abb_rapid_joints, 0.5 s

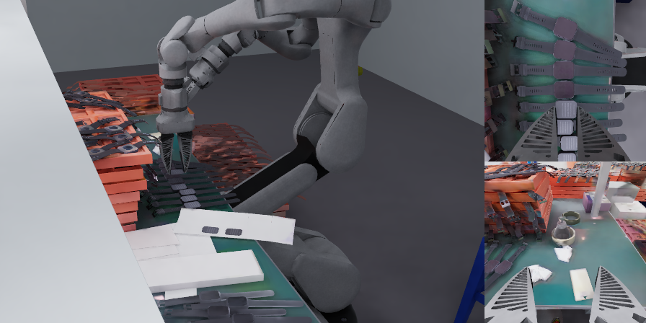R joints -114 -38 25 -152 92 -62 -56, 190 -288 123, 75 -1 -66, -1 -100 0, 119. L joints -15 19 117 -84 -44 53 -52, 274 67 50, 0 1 -100, -100 4 0, 37. Base. Camera 741 1810 813, -33 -86 -38, -93 36 0
T_ROB_R: MoveAbsJ [-114.2,-38.0,24.9,-151.7,91.6,-62.2,-56.1], vmax, fine, tool0;
T_ROB_R: g_MoveTo 118.8;
T_ROB_L: MoveAbsJ [-15.1,18.9,116.7,-84.5,-43.5,52.8,-51.8], vmax, fine, tool0;
T_ROB_L: g_MoveTo 36.5;
Set_base [0.0,0.0,0.0];

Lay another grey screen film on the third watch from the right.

T_ROB_L: MoveAbsJ [-13.6,16.6,116.2,-81.1,-43.6,52.8,-52.1], vmax, fine, tool0;
T_ROB_L: g_MoveTo 32.5;
Set_base [-0.2,0.1,0.0];
